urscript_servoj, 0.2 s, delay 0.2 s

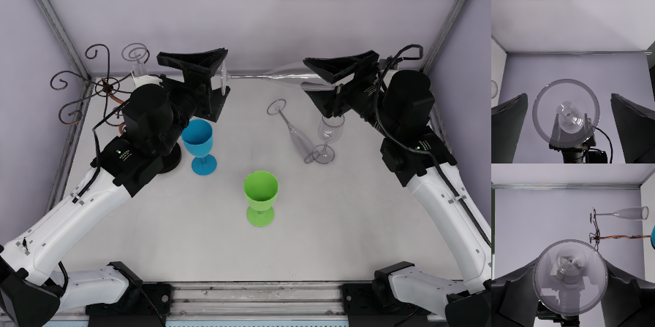R joints 18 65 67 -4 -18 90, 326 -111 432, 81 58 -2, -2 -1 -100, 53. L joints -38 68 69 -2 -16 -89, 330 65 435, 93 -37 -2, 1 -2 100, 90. Camera -184 2 958, 51 2 -86, 0 -100 -3
servoj([0.3139, 1.1276, 1.1629, -0.0702, -0.3127, 1.5675]) # right
rq_move(104) # right
servoj([-0.6671, 1.1919, 1.1982, -0.0302, -0.2855, -1.5560]) # left
rq_move(1) # left

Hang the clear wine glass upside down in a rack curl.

servoj([0.3229, 1.1245, 1.1611, -0.0713, -0.3102, 1.5677]) # right
rq_move(136) # right
rq_move(0) # left
